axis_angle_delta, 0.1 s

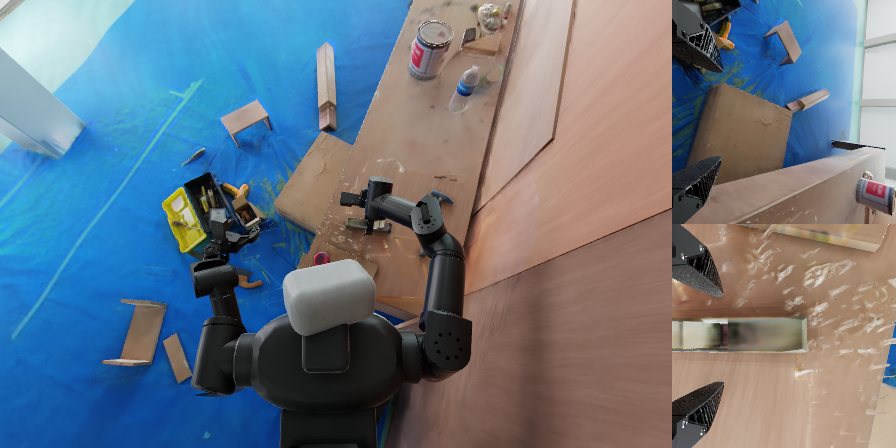R 519 -166 36, 1 1 -100, 99 -17 1, 92. L 490 325 142, 79 -25 -56, -28 -96 2, 92. Camera 15 -19 1294, 37 0 -93, -2 -100 0

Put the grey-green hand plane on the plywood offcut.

right position: -0.5 -0.5 -2.6; rotation: -0.62 0.62 -0.48 0.7; gripper: 9.2
